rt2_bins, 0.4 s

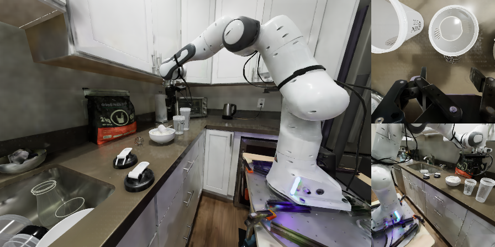R 665 -270 182, 2 -16 -99, -8 98 -16, 73. Camera 236 522 284, 36 -90 -23, -93 -37 1

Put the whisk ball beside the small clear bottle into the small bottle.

0 139 144 94 113 122 135 31
